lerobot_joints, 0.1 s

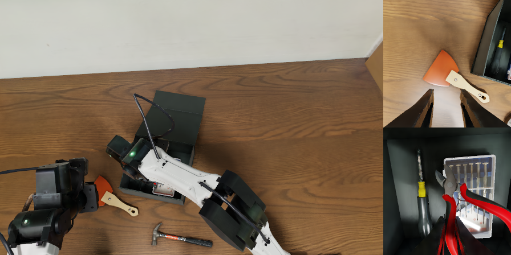R joints 52 125 103 -61 11 67, 304 82 69, 21 -5 -98, -28 -96 -2, 12. L joints 0 54 45 -51 0 -1, 237 257 155, 49 2 -87, 4 -100 0, 28. Camera 42 -17 870, 46 -3 -89, -7 -100 0
{"right_j1.pos": 52.0, "right_j2.pos": 125.3, "right_j3.pos": 102.8, "right_j4.pos": -61.0, "right_j5.pos": 11.4, "right_j6.pos": 66.6, "right_grip.pos": 13, "left_j1.pos": 0.4, "left_j2.pos": 54.0, "left_j3.pos": 44.7, "left_j4.pos": -50.5, "left_j5.pos": 0.2, "left_j6.pos": -0.6, "left_grip.pos": 31}

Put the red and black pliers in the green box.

{"right_j1.pos": 51.6, "right_j2.pos": 127.1, "right_j3.pos": 101.0, "right_j4.pos": -59.6, "right_j5.pos": 11.5, "right_j6.pos": 66.3, "right_grip.pos": 0, "left_j1.pos": 0.4, "left_j2.pos": 54.0, "left_j3.pos": 44.7, "left_j4.pos": -50.5, "left_j5.pos": 0.2, "left_j6.pos": -0.6, "left_grip.pos": 30}
